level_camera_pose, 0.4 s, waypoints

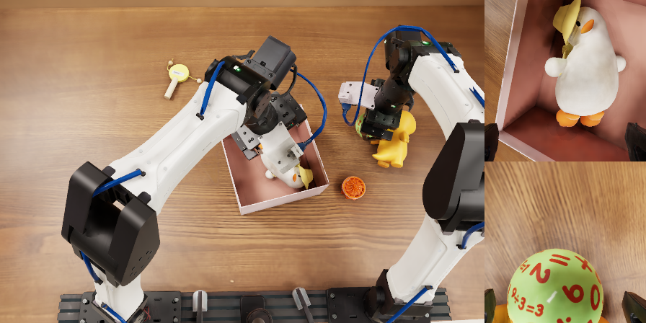R 303 734 337, 0 100 0, 30 -1 95, 87. L 74 648 264, 38 92 3, -79 35 -50, 87. Camera 785, 1 95 31, 100 -1 0
R576683334500600500530499595087 L519662316538592503421535450087

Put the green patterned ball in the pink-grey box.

R577687333500600500530500595088 L519660316539592504421536451088
